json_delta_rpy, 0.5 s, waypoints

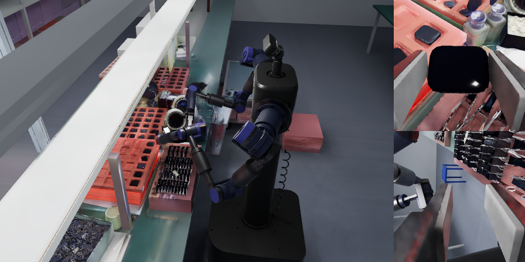R 394 -158 120, -8 93 -35, 12 -33 -93, 23. L 519 -41 104, 45 -66 -61, -80 -60 6, 44. Camera 108 1551 1277, 12 -82 -56, -99 -14 0

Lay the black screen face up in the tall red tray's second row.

{"right": {"position": {"x": 5.0, "y": 37.8, "z": -28.6}, "rotation": {"roll": -33.8, "pitch": -16.3, "yaw": 40.9}, "grip": 0.23}, "left": {"position": {"x": 125.7, "y": 59.9, "z": -18.1}, "rotation": {"roll": 6.4, "pitch": 3.1, "yaw": 38.1}, "grip": 0.40}}
